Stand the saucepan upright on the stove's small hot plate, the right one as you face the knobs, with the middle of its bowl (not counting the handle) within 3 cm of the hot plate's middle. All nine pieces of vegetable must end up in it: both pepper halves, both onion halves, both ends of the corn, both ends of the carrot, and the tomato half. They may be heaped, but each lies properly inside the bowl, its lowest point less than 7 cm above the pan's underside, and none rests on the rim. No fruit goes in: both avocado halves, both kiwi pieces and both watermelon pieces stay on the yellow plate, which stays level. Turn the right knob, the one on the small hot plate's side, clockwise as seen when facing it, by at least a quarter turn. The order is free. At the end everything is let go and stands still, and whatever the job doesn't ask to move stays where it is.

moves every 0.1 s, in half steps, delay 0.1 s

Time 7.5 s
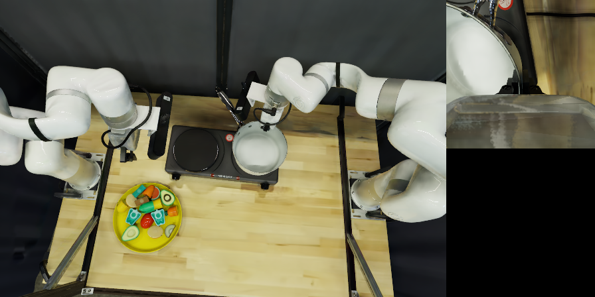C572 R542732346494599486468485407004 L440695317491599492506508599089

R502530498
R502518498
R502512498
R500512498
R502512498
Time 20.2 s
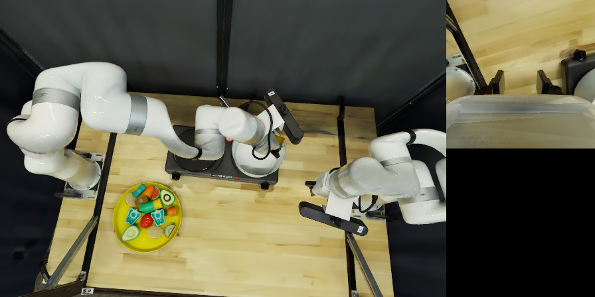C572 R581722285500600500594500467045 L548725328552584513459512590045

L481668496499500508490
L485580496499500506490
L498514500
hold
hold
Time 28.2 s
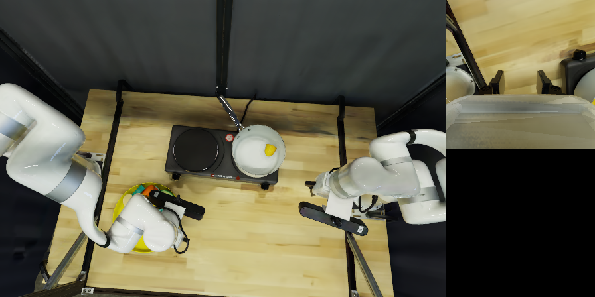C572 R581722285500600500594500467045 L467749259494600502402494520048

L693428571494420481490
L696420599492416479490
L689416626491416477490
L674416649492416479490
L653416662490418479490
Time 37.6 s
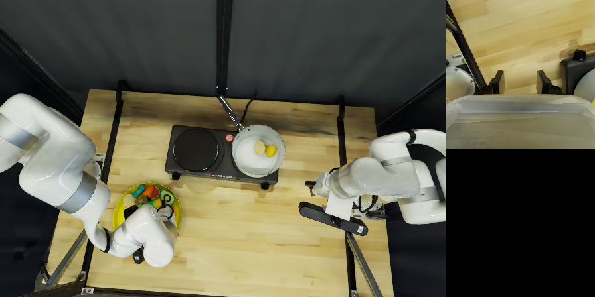C572 R581722285500600500594500467045 L457755275492590542517543411031

hold
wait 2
L508496499498498500490
L528488499494494501490
L558478499490486499490
L587466502486480498490
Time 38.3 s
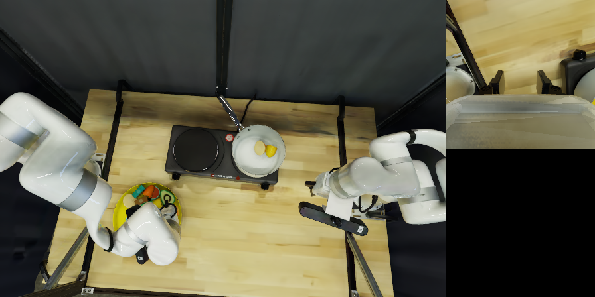C572 R581722285500600500594500467045 L463753275490592537522539411031

L610454510481478494490
L627444522477474493490
L639434539475472491490
L647426556474472487490
L645420570474474485490
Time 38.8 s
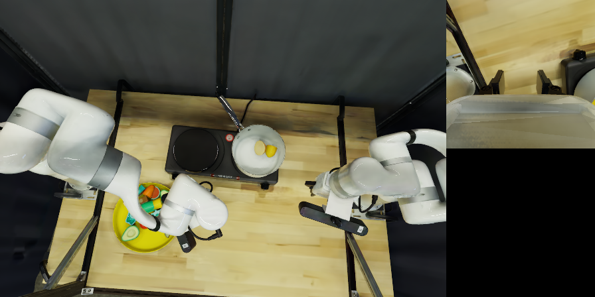C572 R581722285500600500594500467045 L496737284489598514545517412031

L636418583474476485490
L623416595476478483490
L608418599480482480490
L587426593482486480490
L568438581486488483490
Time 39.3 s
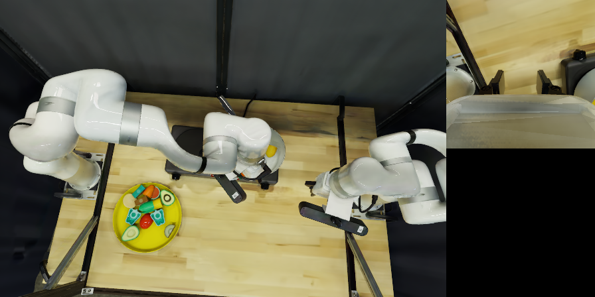C572 R581722285500600500594500467045 L526716308505599491560490421031

L546454565491492489490
L526472537495496493490
L512490515
hold
hold
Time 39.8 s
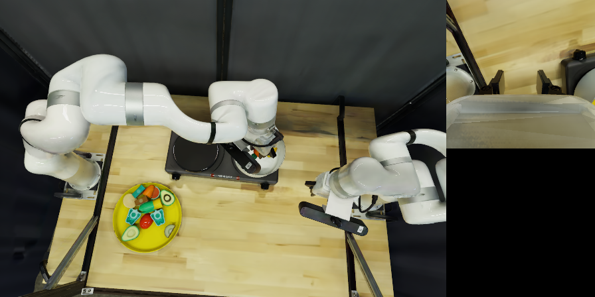C572 R581722285500600500594500467045 L532710317511599487563483424031

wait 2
L502522500
L508574499
L506632497
L494664497
L482652498
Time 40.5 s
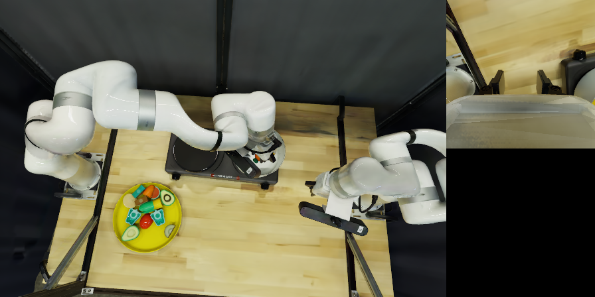C572 R581722285500600500594500467045 L534731317512598487563482424031

L480604500
L488544499
L498508498
hold
hold
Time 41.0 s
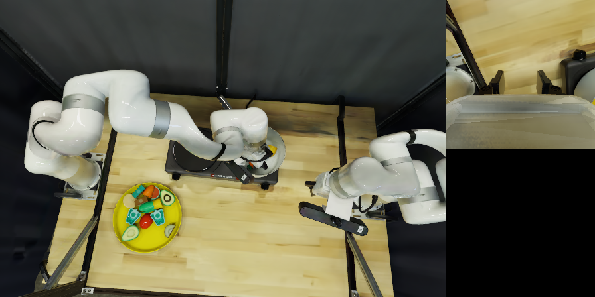C572 R581722285500600500594500467045 L532745317510599487563483424031

hold
hold
L500498500500500500514
L500496500500500500512
L500498500500500500509
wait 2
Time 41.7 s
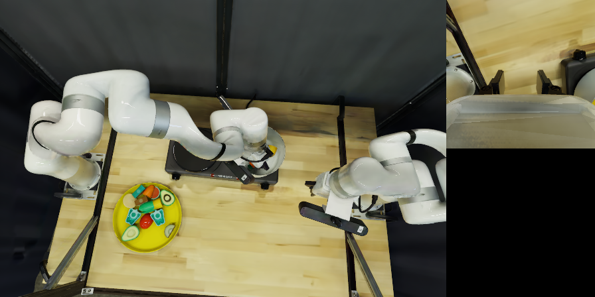C572 R581722285500600500594500467045 L532744317511599487563483424042

hold
L502460500
L502384500
L506358503
L511416505501500494500
L502484502
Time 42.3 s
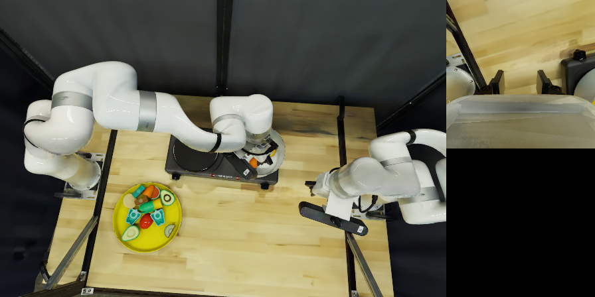C572 R581722285500600500594500467045 L532724317511599487563483424042

L498506500
hold
hold
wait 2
L495502494500502500500
L486502479502512500500
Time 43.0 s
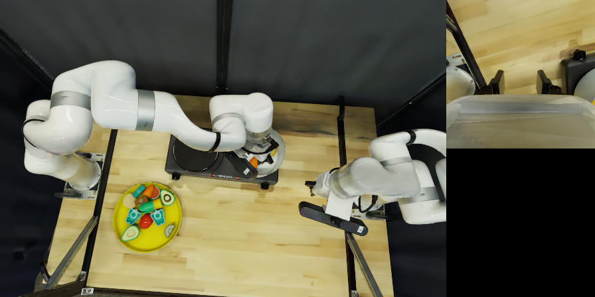C572 R581722285500600500594500467045 L532725317511599487562483424042

L471504459504526500500
L455506443506538499500
L436510431506546499500
L421514422508554499500
L404520420510564499500
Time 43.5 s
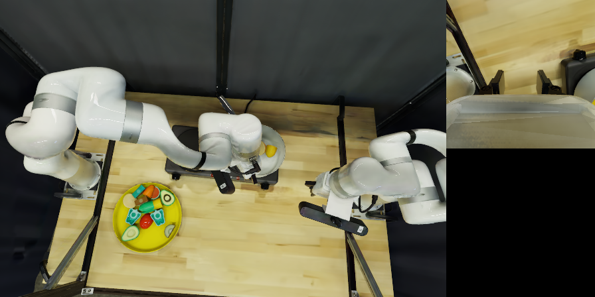C572 R581722285500600500594500467045 L516728298507599490521489403042

L388524418508568499500
L375528424508570499500
L366534433508574501500
L361538443508576501500
L360540453508574499500
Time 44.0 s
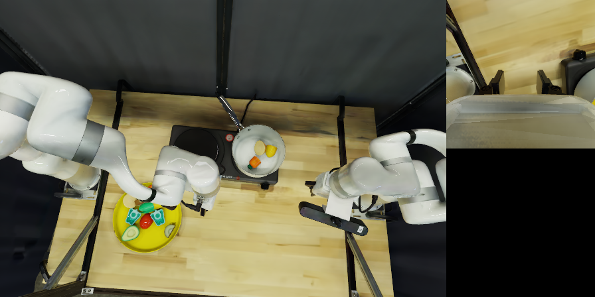C572 R581722285500600500594500467045 L483737280503600495451497413042

L359544466508570501500
L367544477506566501500
L380542485504560502500
L395538496504552502500
L413532500504542502500
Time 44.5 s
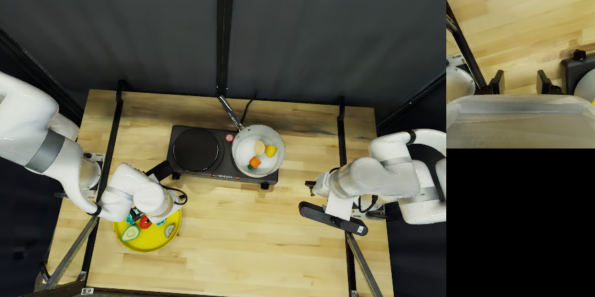C572 R581722285500600500594500467046 L455747274501600499413500451042

L438524501502530500500
L464514502502518500500
L486506502
hold
hold
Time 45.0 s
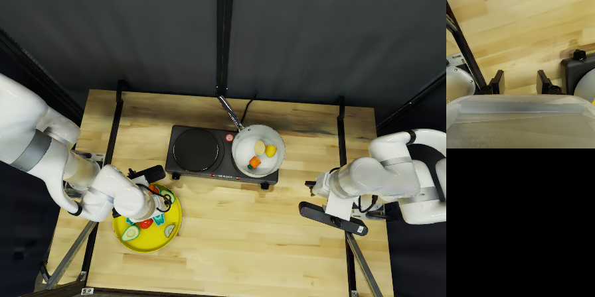C572 R581722285500600500594500467046 L446750275500600501407500464042

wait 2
L500508500492500503525
L500518500484498504525
L496524502485496506517
L494524501485498506500
L498522498485498506500
